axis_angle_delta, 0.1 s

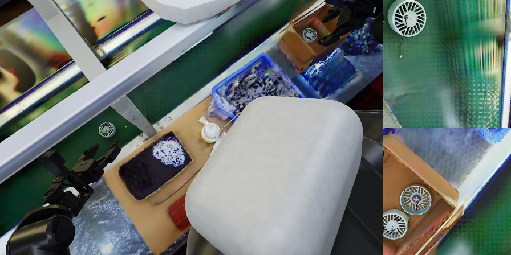R 258 -648 180, 28 -11 -95, 58 -77 26, 72. L 432 218 110, 49 -62 -61, -48 -78 40, 90. Camera 157 50 852, 17 -13 -98, -62 -78 0

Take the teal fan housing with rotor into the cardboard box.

right position: -0.7 5.8 0.5; rotation: 0.63 -0.49 0.60 10.7; gripper: 7.1
left position: 2.9 0.4 -1.5; rotation: 0.99 -0.03 0.13 11.6; gripper: 9.2
